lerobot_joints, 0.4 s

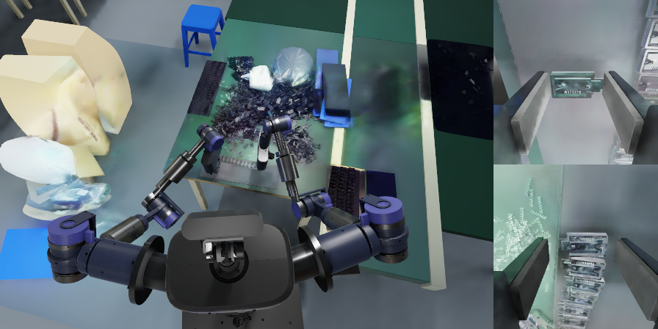R joints 135 -101 -82 -72 -9 113 112, 504 -131 25, 2 7 -100, -99 14 -1, 48. L joints 41 104 -61 -65 -19 110 -126, 495 81 28, -2 -6 -100, 96 -28 0, 38. Camera -179 -49 1296, 47 -1 -88, -6 -100 -2
{"right_j1.pos": 135.2, "right_j2.pos": -101.2, "right_j3.pos": -82.2, "right_j4.pos": -71.7, "right_j5.pos": -8.9, "right_j6.pos": 113.3, "right_j7.pos": 112.1, "right_grip.pos": 53, "left_j1.pos": 40.7, "left_j2.pos": 104.1, "left_j3.pos": -61.1, "left_j4.pos": -65.0, "left_j5.pos": -19.1, "left_j6.pos": 110.2, "left_j7.pos": -125.8, "left_grip.pos": 42}

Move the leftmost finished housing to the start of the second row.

{"right_j1.pos": 134.7, "right_j2.pos": -99.1, "right_j3.pos": -85.2, "right_j4.pos": -71.2, "right_j5.pos": -5.0, "right_j6.pos": 112.7, "right_j7.pos": 114.5, "right_grip.pos": 47, "left_j1.pos": 40.6, "left_j2.pos": 101.8, "left_j3.pos": -57.3, "left_j4.pos": -64.8, "left_j5.pos": -23.2, "left_j6.pos": 108.1, "left_j7.pos": -127.8, "left_grip.pos": 59}
